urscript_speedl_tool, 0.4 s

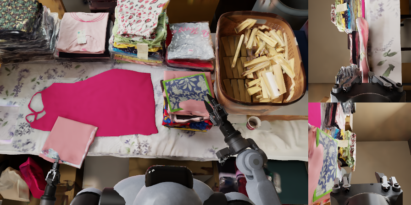R 224 938 454, -46 0 89, 0 -100 0, 60. L -458 1240 273, 9 -1 100, 1 100 1, 13. Camera 1248, 1 91 42, 100 -1 0

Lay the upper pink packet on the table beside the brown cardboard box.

speedl(in_tool([0.000, 0.000, 0.000, 0.00, 0.00, 0.00]), a=5) # right
rq_move(85) # right
speedl(in_tool([-0.068, -0.138, 0.017, -0.07, -0.20, -0.01]), a=5) # left
rq_move(254) # left
